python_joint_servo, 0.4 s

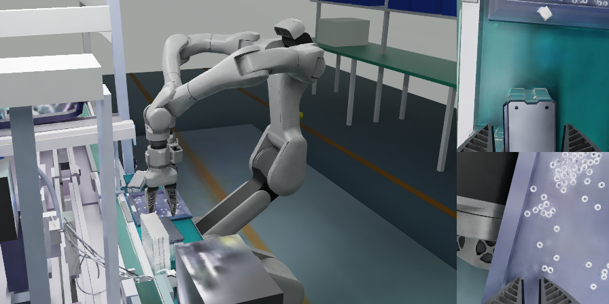R joints 10 -35 -121 -111 37 -54 39, 180 -118 36, 0 -1 -100, 98 21 0, 14. L joints -21 33 129 -88 -43 40 -51, 290 195 100, 0 0 -100, -100 -3 0, 65. Base. Camera 668 1675 870, -36 -87 -34, -92 38 0
right.servo_j([0.183, -0.609, -2.112, -1.941, 0.649, -0.936, 0.686])
right.gripper.move(0.014)
left.servo_j([-0.360, 0.582, 2.245, -1.529, -0.758, 0.700, -0.889])
left.gripper.move(0.065)
base.move(0.000, 0.000, 0.000)

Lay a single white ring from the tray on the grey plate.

right.servo_j([0.154, -0.535, -2.085, -1.897, 0.600, -0.923, 0.735])
left.servo_j([-0.450, 0.599, 2.244, -1.568, -0.759, 0.720, -0.955])
left.gripper.move(0.066)
